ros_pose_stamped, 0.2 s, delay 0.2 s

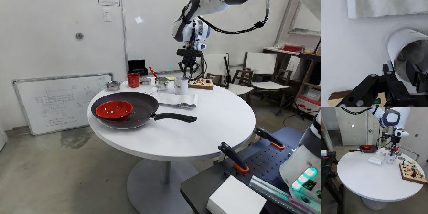R 720 -188 110, 0 0 -100, 79 61 0, 26. Camera -29 480 417, 75 -47 -47, -52 -85 3
pose: {position: {x: 0.7201, y: -0.1880, z: 0.1104}, orientation: {x: -0.440, y: -0.898, z: -0.001, w: 0.001}}
gripper: {position: 0.0263}

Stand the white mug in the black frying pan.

pose: {position: {x: 0.7116, y: -0.1862, z: 0.0950}, orientation: {x: -0.439, y: -0.898, z: 0.005, w: 0.001}}
gripper: {position: 0.0000}
